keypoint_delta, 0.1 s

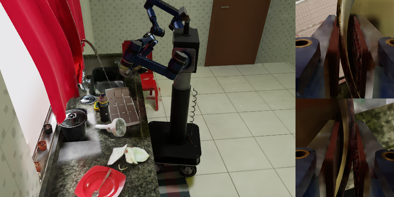R -119 983 2006, -50 86 10, 21 0 98, 8. L -158 983 1818, -63 76 13, 20 -1 98, 7. Base. Camera 1360, 0 56 83, 100 0 0

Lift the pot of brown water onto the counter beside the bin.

R500500500502500508498500492 L500500500499500493502500507 B498509505
